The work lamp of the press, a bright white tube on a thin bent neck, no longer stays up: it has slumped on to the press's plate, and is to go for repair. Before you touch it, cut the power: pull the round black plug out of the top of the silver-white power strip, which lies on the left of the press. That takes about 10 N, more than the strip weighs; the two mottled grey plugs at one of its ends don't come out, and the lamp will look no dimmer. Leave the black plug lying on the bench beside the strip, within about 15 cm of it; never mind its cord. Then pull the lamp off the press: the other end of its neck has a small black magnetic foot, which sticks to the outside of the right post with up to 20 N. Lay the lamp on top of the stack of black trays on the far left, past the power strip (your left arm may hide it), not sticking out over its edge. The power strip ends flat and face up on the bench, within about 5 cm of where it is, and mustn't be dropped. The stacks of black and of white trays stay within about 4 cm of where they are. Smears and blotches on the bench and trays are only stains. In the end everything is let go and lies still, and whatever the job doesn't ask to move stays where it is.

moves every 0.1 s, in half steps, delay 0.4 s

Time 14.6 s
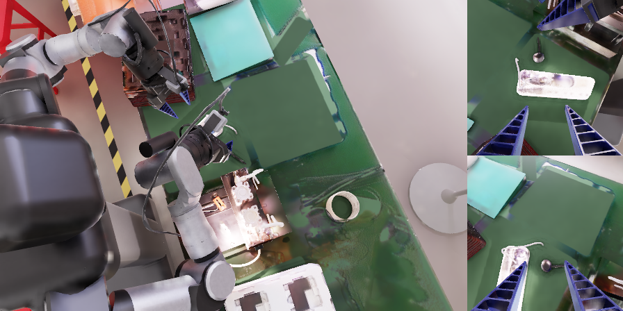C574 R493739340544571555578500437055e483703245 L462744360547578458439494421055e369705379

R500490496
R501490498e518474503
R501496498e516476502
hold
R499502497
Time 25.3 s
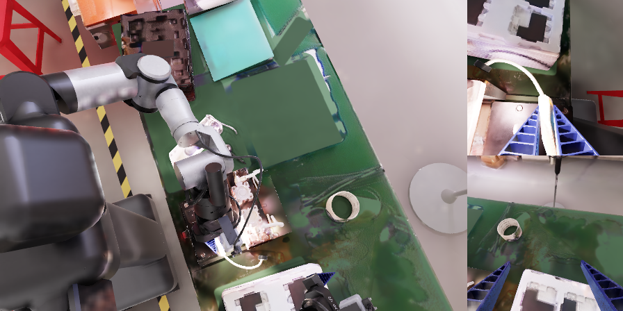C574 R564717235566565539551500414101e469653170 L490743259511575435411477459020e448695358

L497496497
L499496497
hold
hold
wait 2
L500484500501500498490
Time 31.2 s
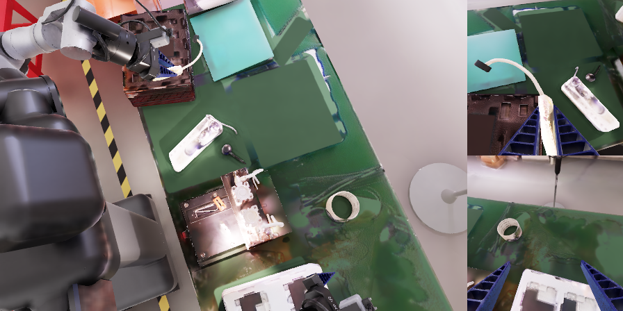C574 R564717235566565539551500414101e469653170 L456728386568573508518494402020e350694373

L461524541501480498490
L464528540500484500490
L471534538500492500490
L477534532
L483532523
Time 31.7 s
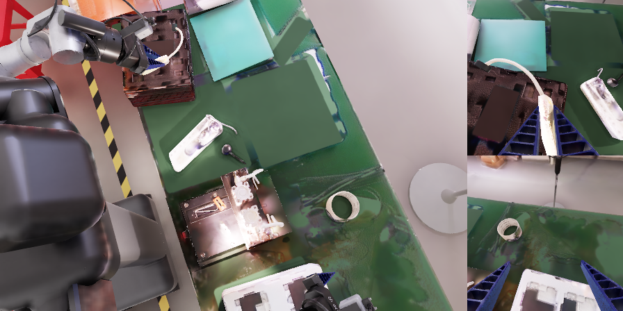C574 R564717235566565539551500414101e469653170 L446732397567571522538493408020e343698361

L487528517
L491526512
L493522506
L494518504
L495516507
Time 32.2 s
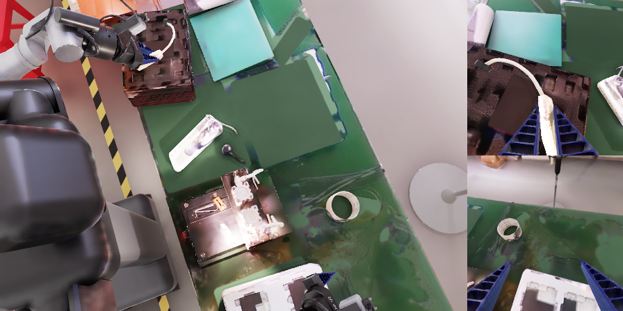C574 R564717235566565539551500414101e469653170 L441740404566571524541493409020e341699356

L496512505
L497512501
L500512500
L497514501
L500510500
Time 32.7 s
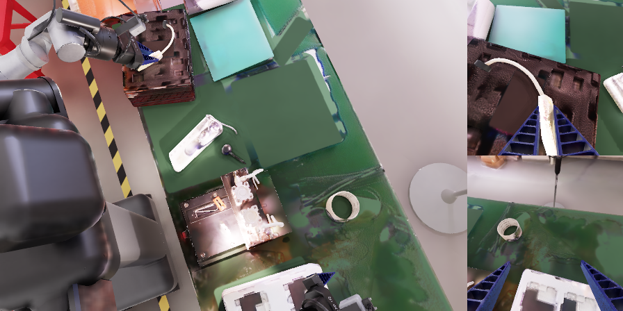C574 R564717235566565539551500414101e469653170 L440744406566571524541493409020e341700355

L500506500
hold
hold
hold
L502500501500498500534
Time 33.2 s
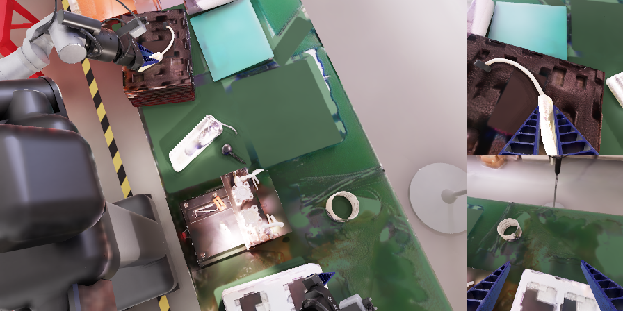C574 R564717235566565539551500414101e469653170 L440746406566571524541493409020e341701354

L500500500500498500534
L501502496500500500528
L499502497500500500508
hold
hold
hold
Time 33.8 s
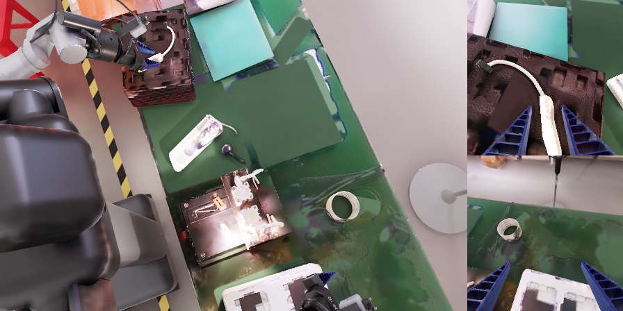C574 R564717235566565539551500414101e469653170 L440746406566571525541493409052e341701354

L499484502
L499468502
L499436504500502500511
L498414506499502502511
L497418509502500501515
L497432507502500501510
L498464506502500501505
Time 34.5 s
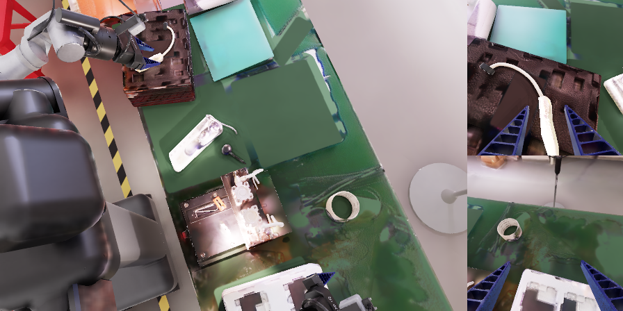C574 R564717235566565539551500414101e469653170 L440739406566571524541491409057e340698356

L500488504
hold
hold
hold
hold
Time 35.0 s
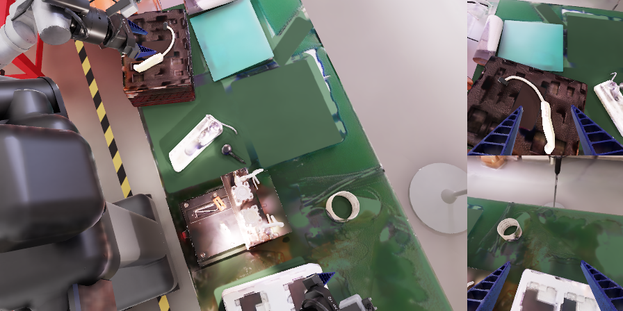C574 R564717235566565539551500414101e469653170 L439726407566571524541492409072e340693362

hold
hold
hold
hold
hold
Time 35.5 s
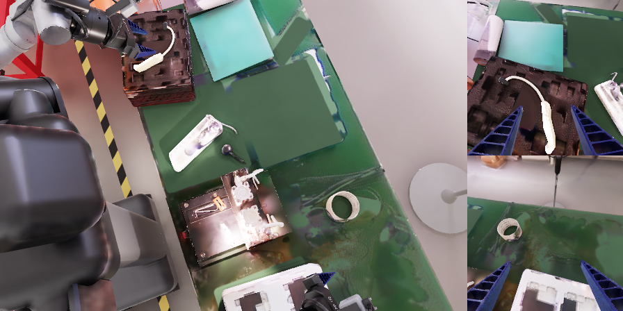C574 R564717235566565539551500414101e469653170 L439726407566571524541493409072e340693362

hold
hold
hold
hold
hold
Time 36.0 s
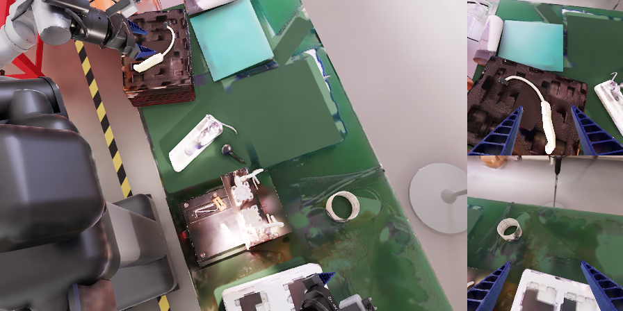C574 R564717235566565539551500414101e469653170 L439726407566571524541493409072e340693362

done
